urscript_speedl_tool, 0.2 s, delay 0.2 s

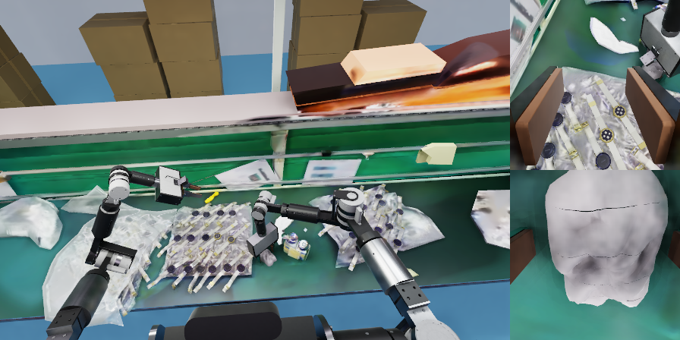R 26 1129 502, 11 98 -14, 77 0 64, 74. L -248 795 619, 74 63 22, 28 0 -96, 34. Camera 1146, -2 73 68, 100 2 0

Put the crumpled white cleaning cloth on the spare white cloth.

speedl(in_tool([0.000, 0.002, 0.000, 0.00, 0.00, 0.00]), a=5) # right
rq_move(21) # right
speedl(in_tool([0.000, 0.000, 0.000, 0.00, 0.00, 0.00]), a=5) # left
rq_move(138) # left
